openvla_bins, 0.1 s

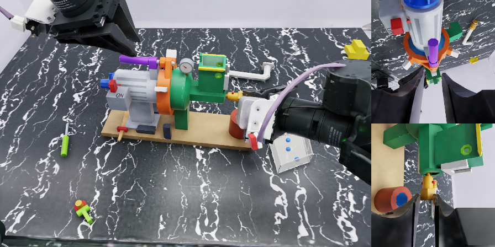R 114 -44 525, -77 -25 58, 6 -94 -32, 21. L -100 -136 476, 30 47 83, 14 -88 45, 27. Camera 483, -2 -67 -74

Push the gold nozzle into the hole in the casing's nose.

127 128 128 128 128 128 0 128 128 128 128 128 128 78
